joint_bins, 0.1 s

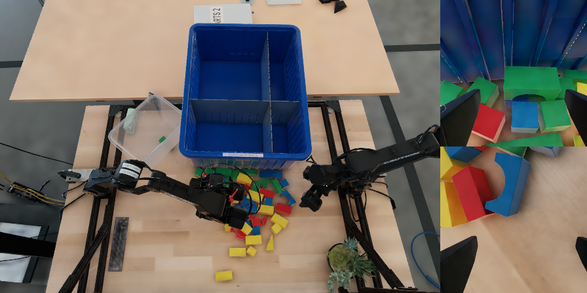R joints 10 44 18 -39 -7 54, -52 -288 51, -20 38 -90, 70 -59 -40, 80. L joints -15 133 98 -64 -54 -102, 21 27 73, 80 -13 -58, -15 -99 2, 70. Camera -304 22 1037, 42 0 -91, -2 -100 -1

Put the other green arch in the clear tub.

128 128 128 128 128 128 255 128 130 130 129 128 128 225
